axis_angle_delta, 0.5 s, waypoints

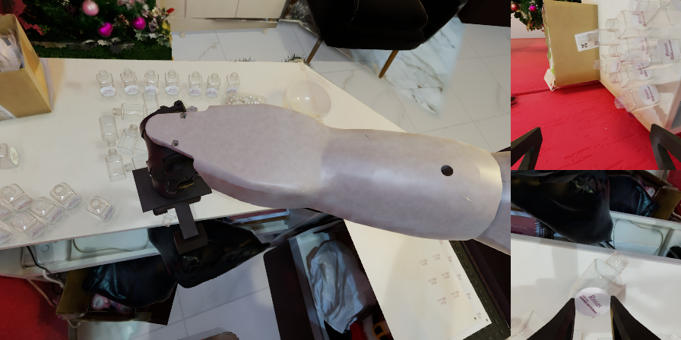R 492 -77 41, 0 0 -100, -12 99 0, 28. L 444 239 114, 93 0 -37, -37 -1 -93, 89. Camera 330 -54 551, 34 -33 -88, -25 -94 25

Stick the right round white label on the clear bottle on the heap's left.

right position: -0.2 0.0 0.0; rotation: -0.05 -0.99 -0.13 0.2; gripper: 5.5
